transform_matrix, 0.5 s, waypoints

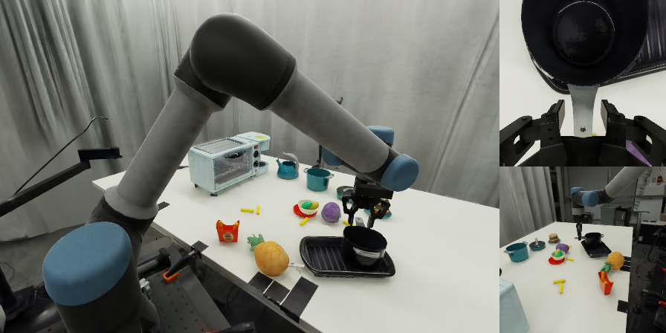R 678 -125 80, -1 0 -100, -56 83 0, 44. Camera 30 -385 509, 57 74 -36, 79 -62 -1
matrix: -0.826 -0.563 -0.007 0.678 -0.563 0.826 -0.002 -0.125 0.007 0.002 -1.000 0.080; gripper: 0.044

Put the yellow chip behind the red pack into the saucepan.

matrix: -0.441 -0.897 0.002 0.721 -0.897 0.441 -0.003 -0.076 0.001 -0.003 -1.000 0.113
